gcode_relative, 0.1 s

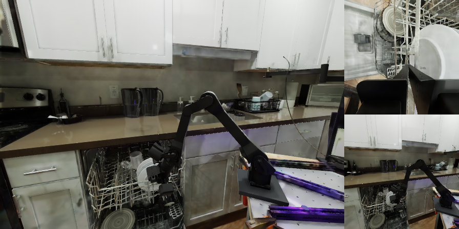R 427 -12 -189, 46 -22 -86, 57 -67 48, 0. Camera 137 533 301, 36 -91 -22, -93 -36 0

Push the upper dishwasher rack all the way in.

G91 G1 X3.6 Y-4.0 Z0.3 A-0.2 B-0.3 C0.0 S0.0
